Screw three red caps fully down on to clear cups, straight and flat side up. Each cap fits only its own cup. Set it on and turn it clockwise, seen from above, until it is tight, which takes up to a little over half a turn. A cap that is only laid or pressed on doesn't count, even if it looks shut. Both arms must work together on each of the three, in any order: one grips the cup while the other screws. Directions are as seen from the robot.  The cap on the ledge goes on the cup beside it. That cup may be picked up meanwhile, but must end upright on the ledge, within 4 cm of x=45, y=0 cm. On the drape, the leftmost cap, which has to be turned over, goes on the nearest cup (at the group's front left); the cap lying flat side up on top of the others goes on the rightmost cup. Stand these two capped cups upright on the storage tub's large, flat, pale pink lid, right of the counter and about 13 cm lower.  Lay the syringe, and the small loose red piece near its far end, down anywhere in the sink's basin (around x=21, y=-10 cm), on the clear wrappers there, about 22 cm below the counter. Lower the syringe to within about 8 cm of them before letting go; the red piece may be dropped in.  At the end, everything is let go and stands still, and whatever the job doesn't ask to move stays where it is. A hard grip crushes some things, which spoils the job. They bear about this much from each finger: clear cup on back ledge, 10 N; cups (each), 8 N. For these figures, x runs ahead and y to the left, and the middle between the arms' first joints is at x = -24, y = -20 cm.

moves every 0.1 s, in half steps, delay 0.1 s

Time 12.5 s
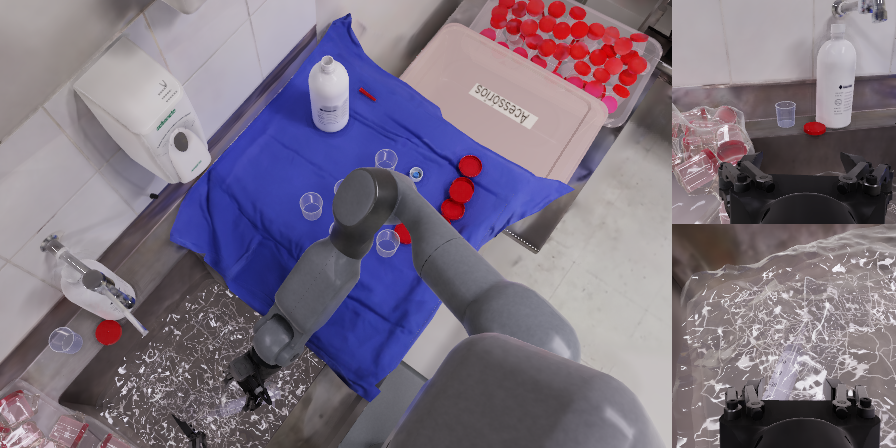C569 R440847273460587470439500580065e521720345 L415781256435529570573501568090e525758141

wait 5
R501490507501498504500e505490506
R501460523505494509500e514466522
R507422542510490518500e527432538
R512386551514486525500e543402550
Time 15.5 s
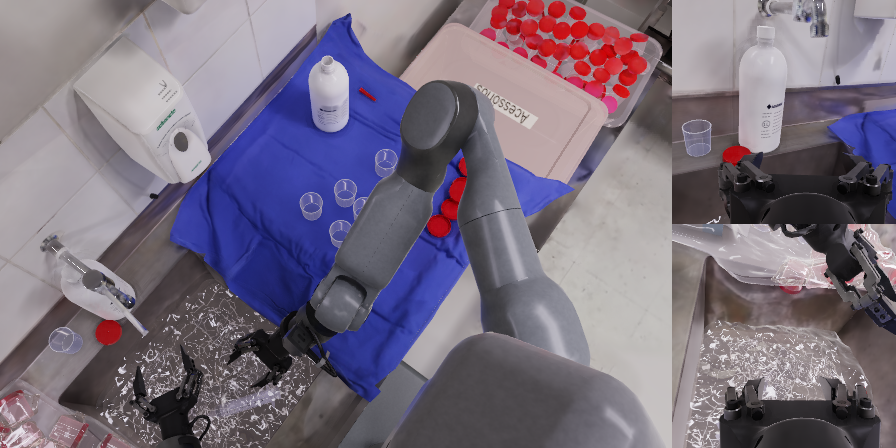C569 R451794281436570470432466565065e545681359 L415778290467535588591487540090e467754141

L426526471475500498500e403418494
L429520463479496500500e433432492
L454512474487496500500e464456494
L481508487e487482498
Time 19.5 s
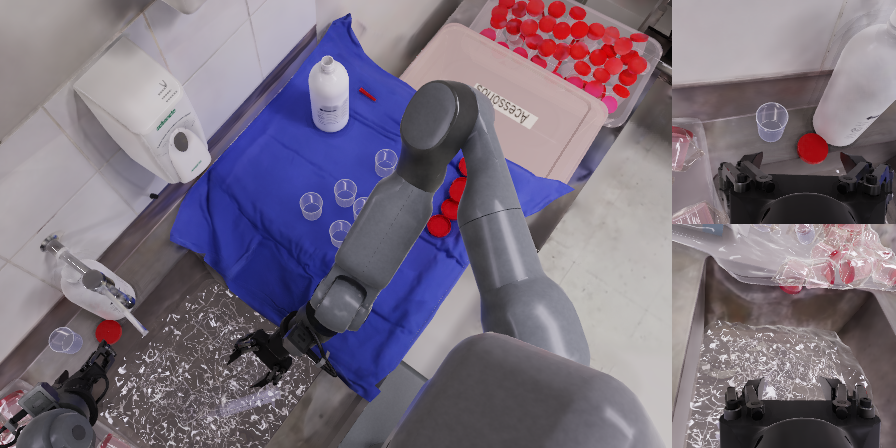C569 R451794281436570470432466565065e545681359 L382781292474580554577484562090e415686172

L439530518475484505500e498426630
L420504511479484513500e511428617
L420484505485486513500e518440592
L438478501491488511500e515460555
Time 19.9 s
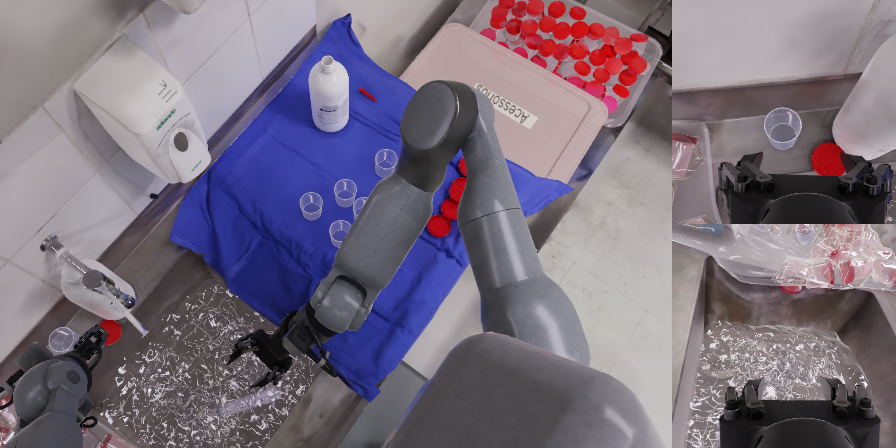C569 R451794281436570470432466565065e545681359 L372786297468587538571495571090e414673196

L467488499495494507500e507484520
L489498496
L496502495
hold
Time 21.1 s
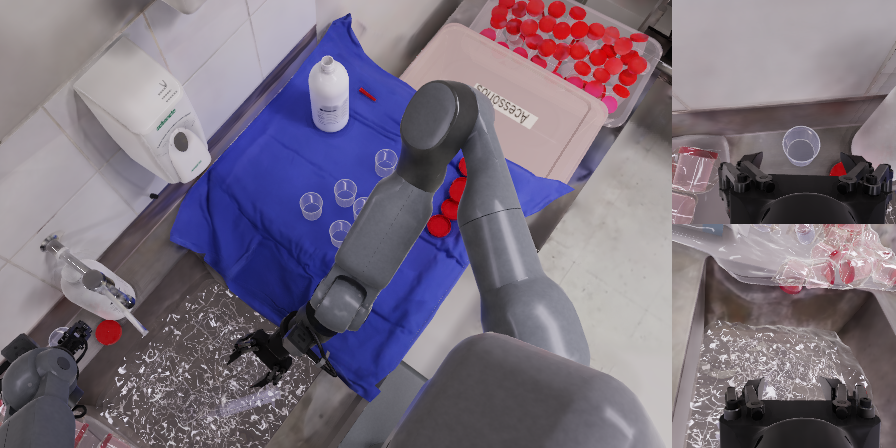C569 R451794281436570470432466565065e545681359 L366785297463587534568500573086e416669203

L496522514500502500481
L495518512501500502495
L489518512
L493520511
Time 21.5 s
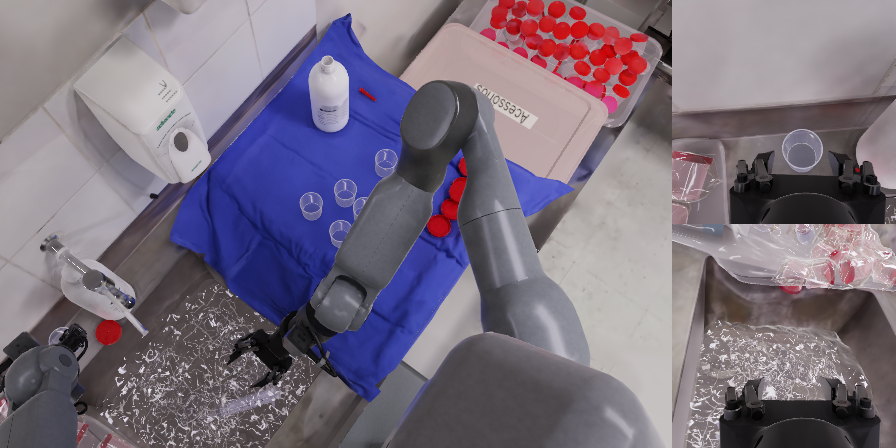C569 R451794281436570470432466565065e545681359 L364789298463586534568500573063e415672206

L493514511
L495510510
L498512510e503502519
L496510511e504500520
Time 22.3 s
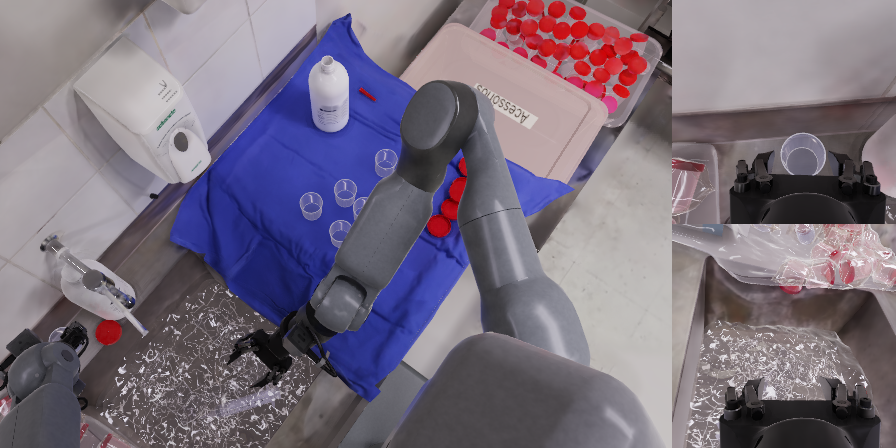C569 R451794281436570470432466565065e545681359 L362794300463586534568500574063e416675210

L503502503
L503498503
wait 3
L503500503500502500495
L501500502500502500495
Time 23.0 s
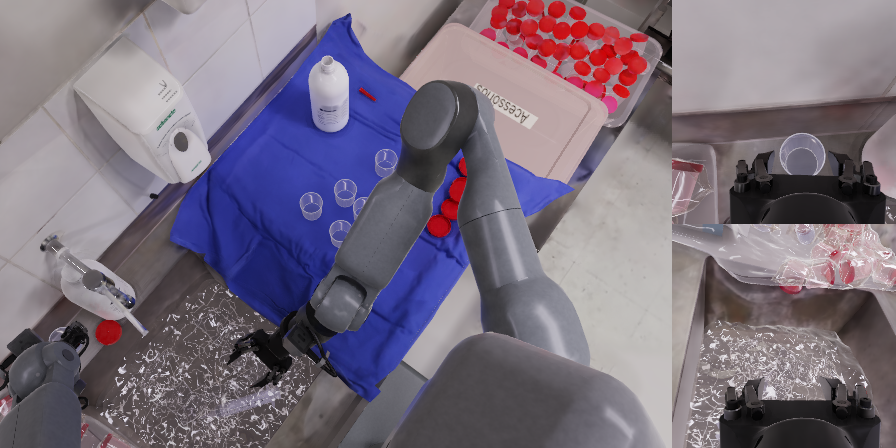C569 R451794281436570470432466565065e545681359 L362795301463586534568500573063e416676211

L500500500500500500495
L500500500500500500495
L500500500500500500495
L500500500500500500495
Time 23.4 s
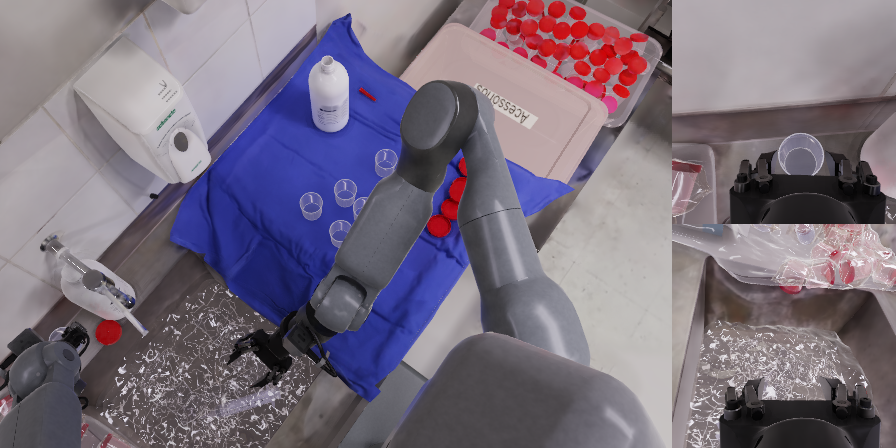C569 R451794281436570470432466565065e545681359 L362795301463586534568500573057e416676211

L500500500500500500495
L500500500500500500495
L500500500500500500495
L500500500500500500495
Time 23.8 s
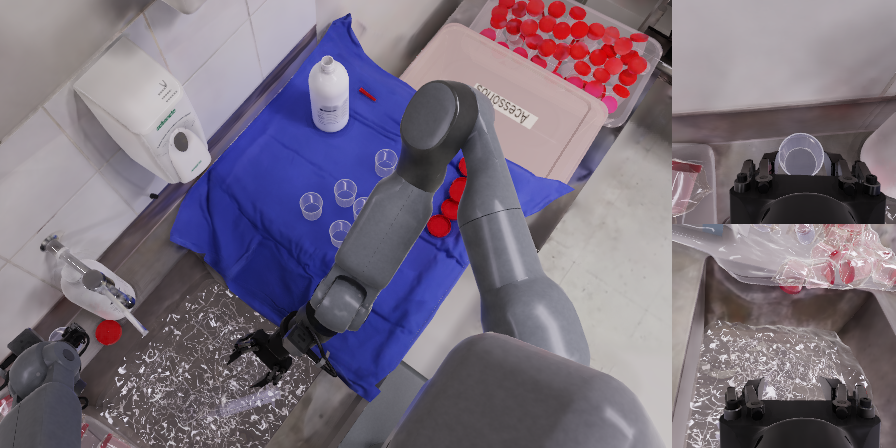C569 R451794281436570470432466565065e545681359 L362795301463586534568500573051e416676211

L500500500500500500495
L500500500500500500495
hold
hold
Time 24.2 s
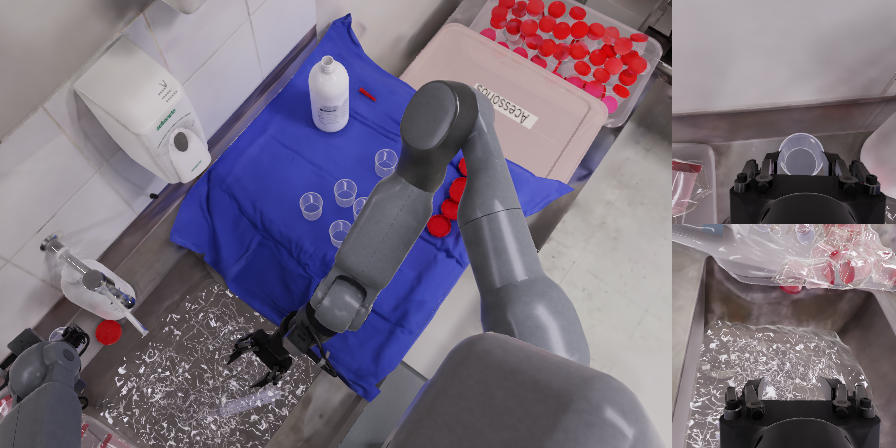C569 R451794281436570470432466565065e545681359 L362795301463586534568500573047e416675210

hold
L509462492
L518424484
L512440492
L508482501
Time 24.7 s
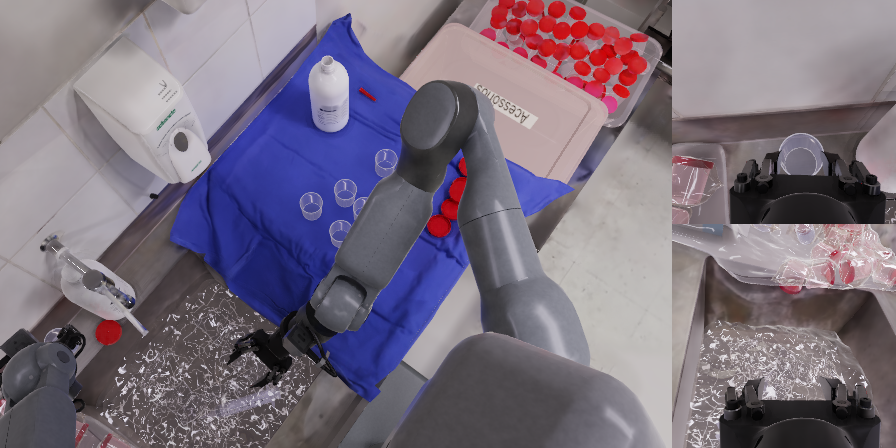C569 R451794281436570470432466565065e545681359 L363786299462586534568501573047e416670207

L507506499
L502504499
hold
hold
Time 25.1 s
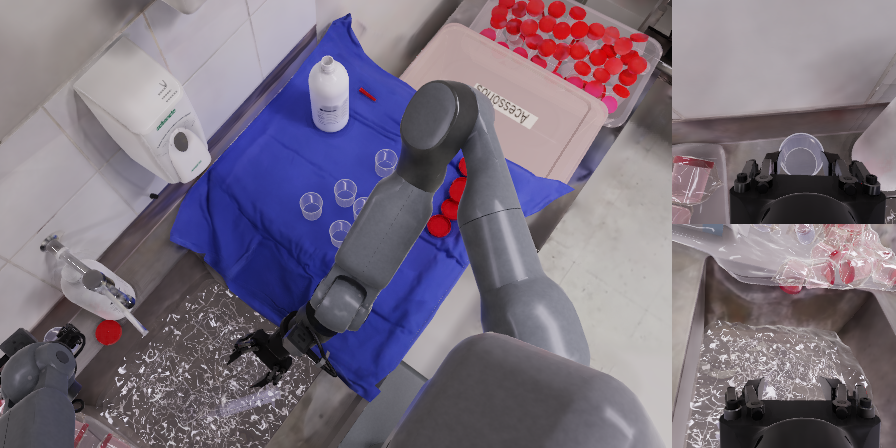C569 R451794281436570470432466565065e545681359 L364785299463586534568500573047e416669205

hold
L529504491506510500500
L558508485511520504500
L567512477510520502500
L574512479510522502500
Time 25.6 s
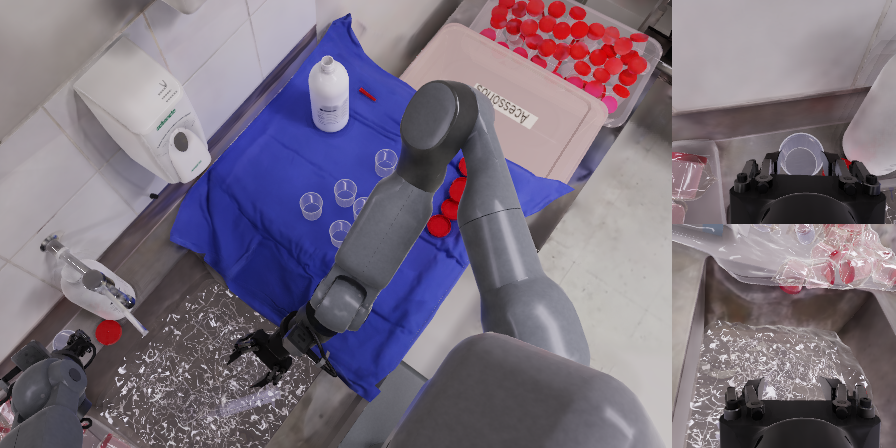C569 R451794281436570470432466565065e545681359 L371786297464584542574498567047e416668200

L573508480511522504500
L570512477510520502500
L570512480510522502500
L571510479511522504500
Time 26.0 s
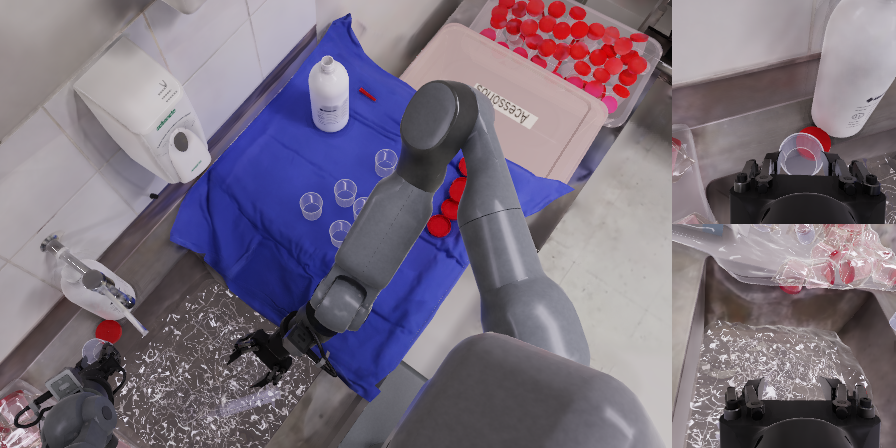C569 R451794281436570470432466565065e545681359 L384788294469579553584496554047e415667191

L568512478511520504500
L568512478510520502500
L571510479511522504500
L567510480511520504500
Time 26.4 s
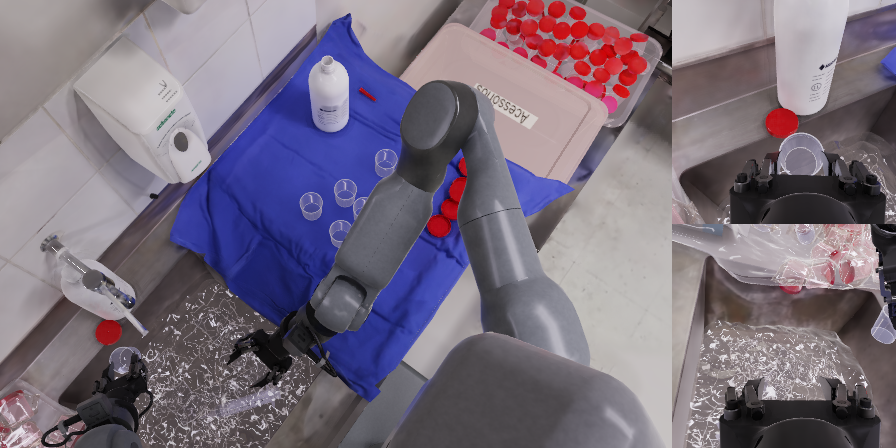C569 R451794281436570470432466565065e545681359 L397790290475573564592496540047e415668183

L567512477510520502500
L570512477510522502500
L567514477510520502500
L567512477510520502500
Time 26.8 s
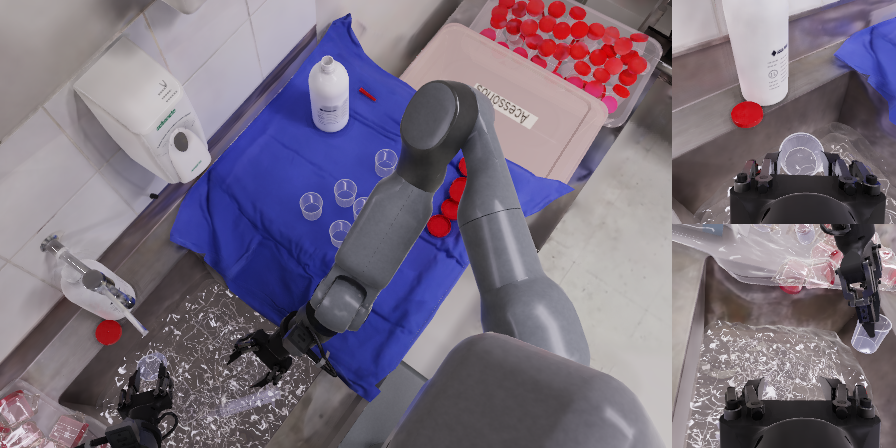C569 R451794281436570470432466565065e545681359 L411791286484566573597496525047e415670178

L571512476511522504500
L567512477510520502500
L566514475510520502500
L566512478511520504500
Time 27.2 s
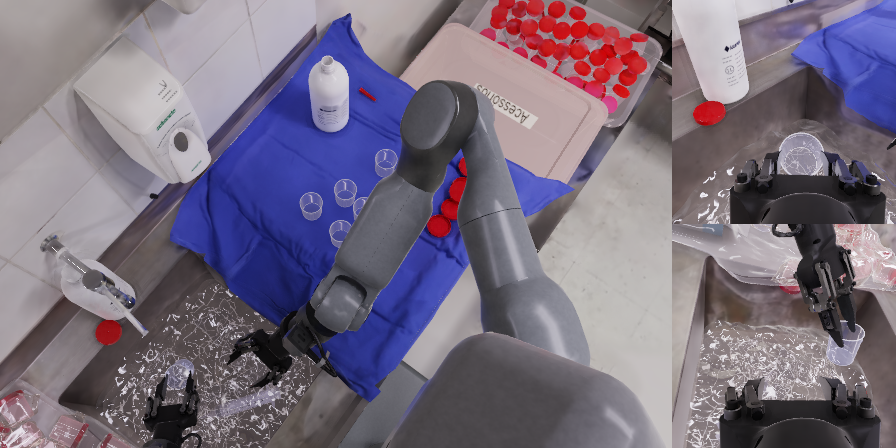C569 R451794281436570470432466565065e545681359 L424793283494559580600498509047e415673175

L561514476507518502500
L538508486506510500500
L529504491506508500500
L532506488504510502500
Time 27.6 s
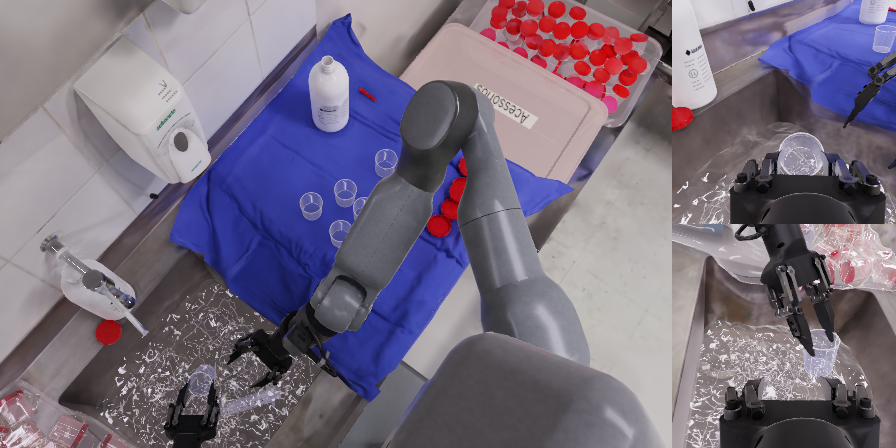C569 R451794281436570470432466565065e545681359 L434795279502554584600500498047e415676174

L529506488504510502500
L523504491504508502500
L519504492503506500500
L518504493e501516483
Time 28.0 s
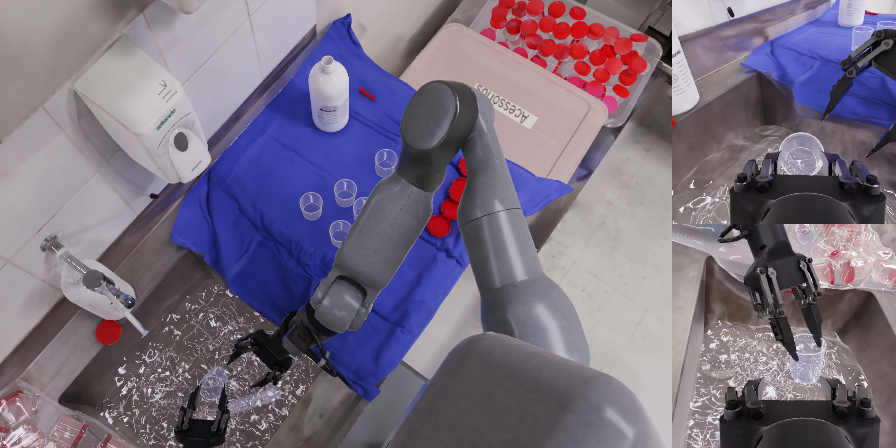C569 R451794281436570470432466565065e545681359 L439796278507552585600502491047e415678174

L516504494503504500500e503518479
L516500497506504500500
L514498498503504500500
L509500498501504502500
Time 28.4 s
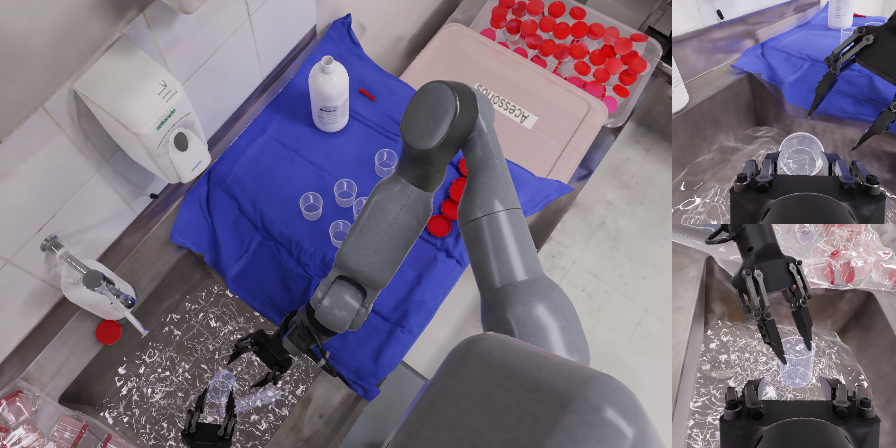C569 R451794281436570470432466565065e545681359 L443796276509550586599502488047e415681172

L507500499
Le502506490
Le502506490
hold
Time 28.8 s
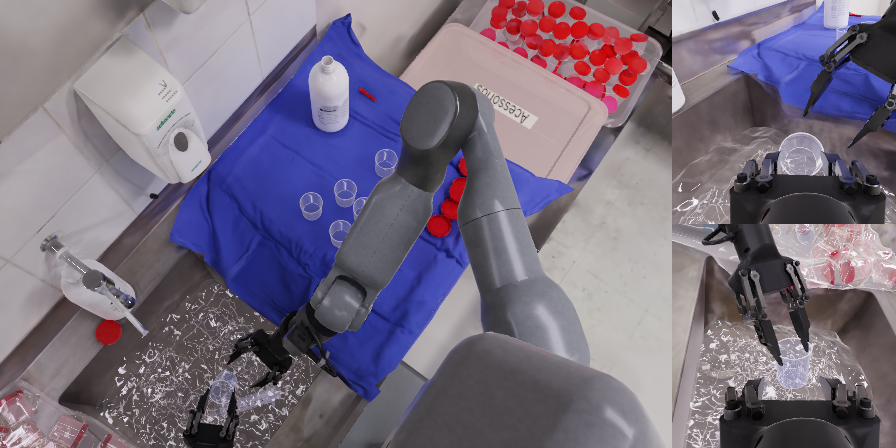C569 R451794281436570470432466565065e545681359 L444797276510550586599503487047e415681171

hold
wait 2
R490508498498500501495
R483514496498500501495
R481516493
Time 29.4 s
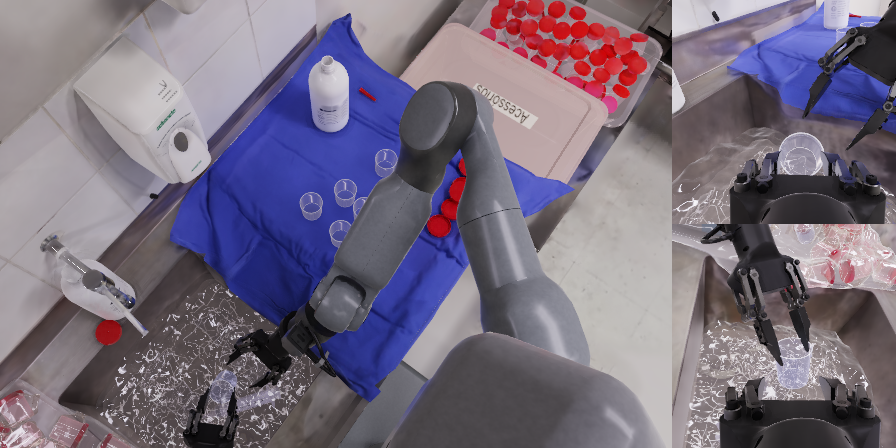C569 R450795281436570470432466565063e544682359 L444796276510550586599503487047e415681171

R479514491498498501500
R485510492
R488512495
R488512492
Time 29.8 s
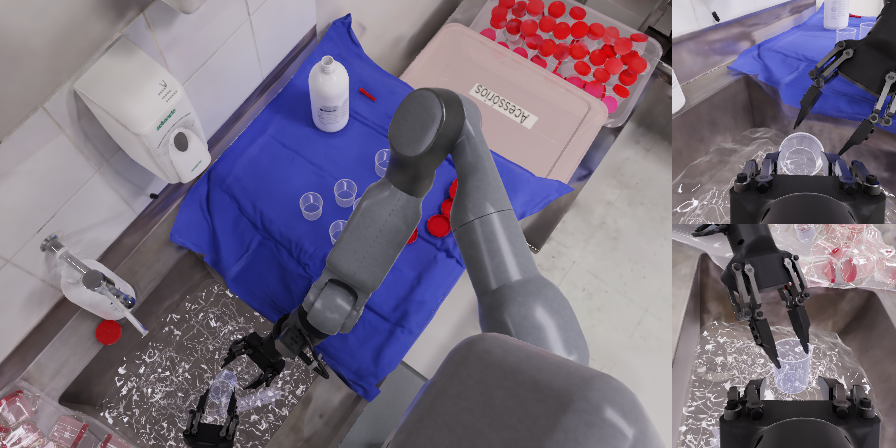C569 R447797280436570469432466565061e540684358 L444796276510550586599503487047e415681171

R486512493
R488508492
R488508492
R489508493
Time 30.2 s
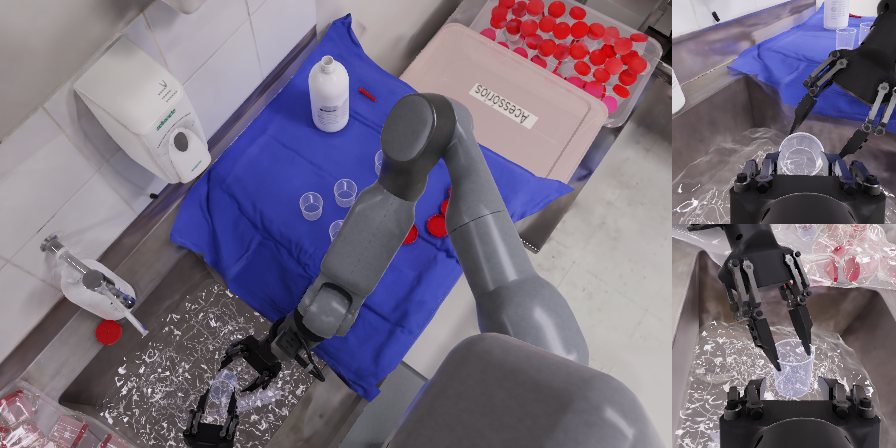C569 R445800279436570469432466565061e537686358 L444796276510550586599503487047e415681171

R490508495
R490506495
R490506495
R490506495
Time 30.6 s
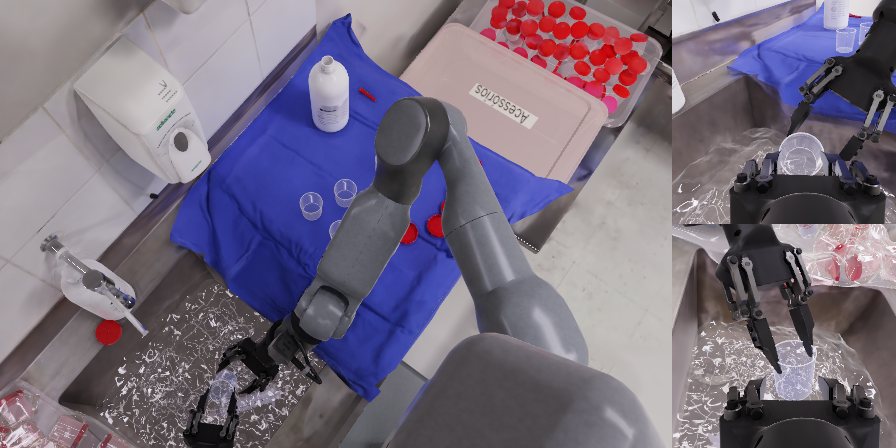C569 R444801278436570469432466565061e535688357 L444796276510550586599503487047e415681171

R490506495
R490504495
R490504495
R489506496
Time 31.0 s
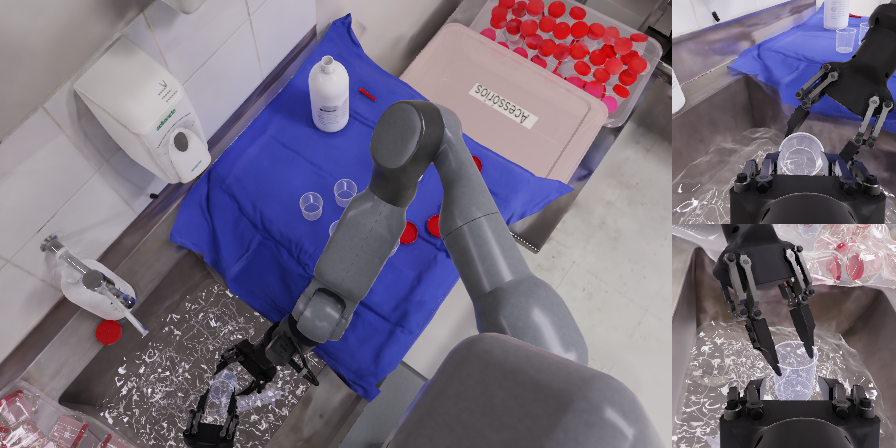C569 R443802277436570469432466565061e534689356 L444796276510550586599503487047e415681171

R490506495
R492504497
R493504495
R495502497500500503495
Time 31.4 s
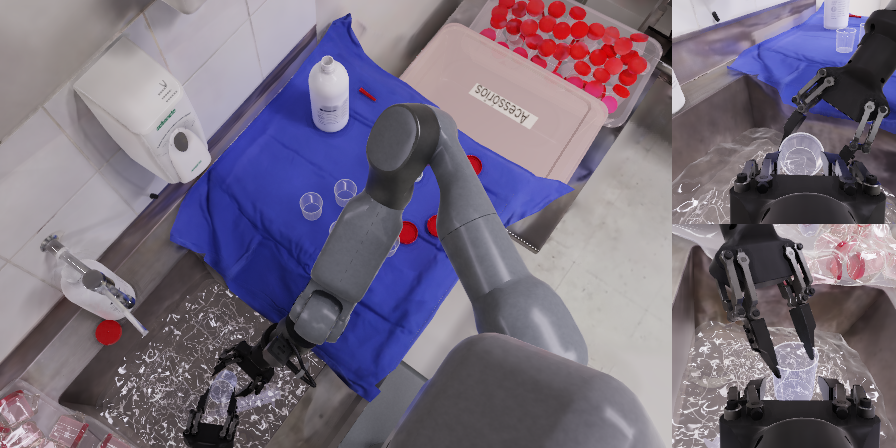C569 R441804277436570469432466565061e533690356 L444796276510550586599503487047e415681171

R495500497498500501495
R497500497500500500495
R497500500500500500495
R497498500500500500495
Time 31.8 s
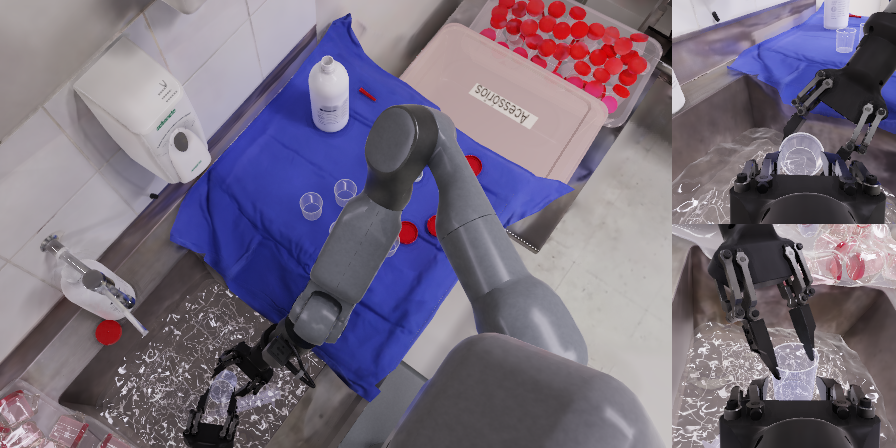C569 R441804277435570469432466565056e532690356 L444796276510550586599503487047e415681171

R499500498500500500495
R499500498500500500495
R500500500500500500495
R498500501500500500495
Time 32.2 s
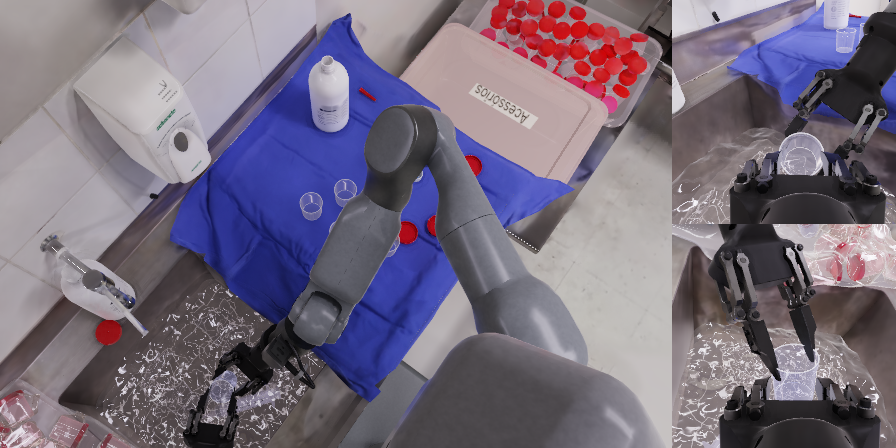C569 R441804276435570469432466565050e532690356 L444796276510550586599503487047e415681171

R498500501500500500495
R500500500500500500495
R500500500500500500495
hold
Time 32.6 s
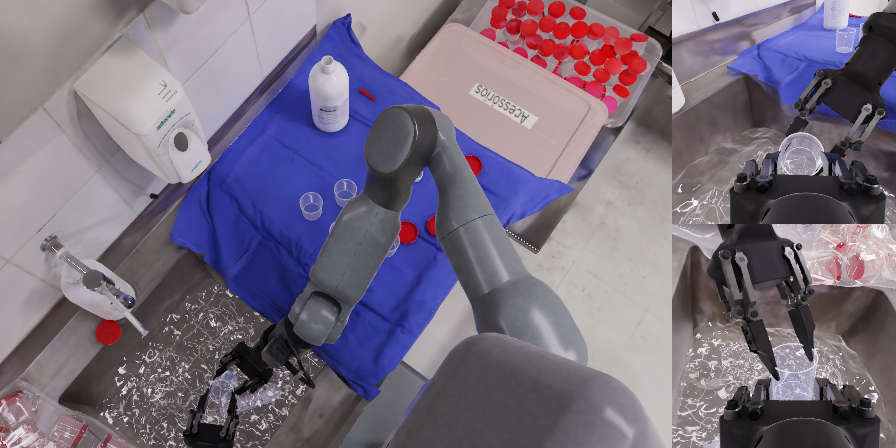C569 R441804277435570469432466565045e532690356 L444796276510550586599503487047e415681170

hold
R500500500500500500509
hold
hold
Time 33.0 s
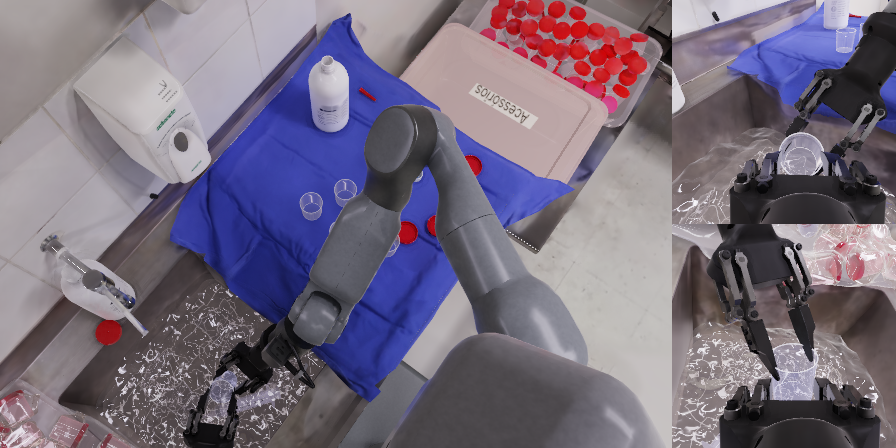C569 R441804277435570469432466565045e532690356 L444796276510550586599503487047e415681170

hold
L498500501500500500520
L498500501500500500520
L500500500500500500514
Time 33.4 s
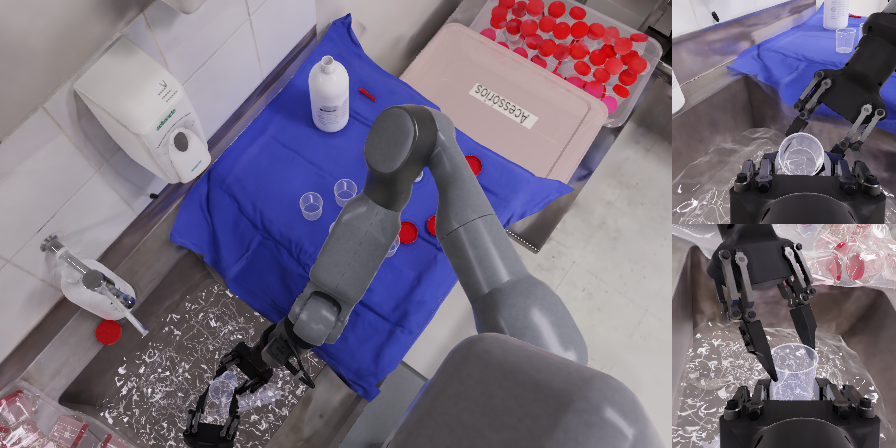C569 R441804277435570469432466565045e532690356 L444796276510550586599503487057e415681170

hold
hold
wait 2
L499476477
L496454456
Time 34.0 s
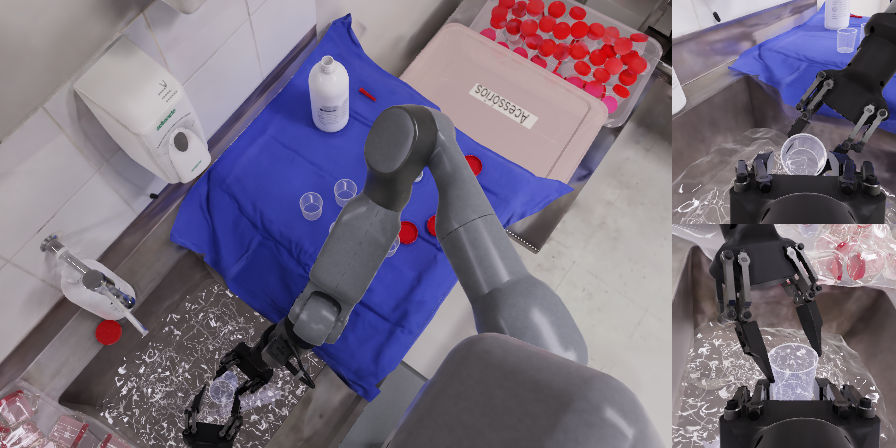C569 R441804277436570469432466565045e532690356 L444795276510550586599503486064e415680170

L465462480492494499500
L441476514486490499500
L429476531486490502500
L452484520490494503500
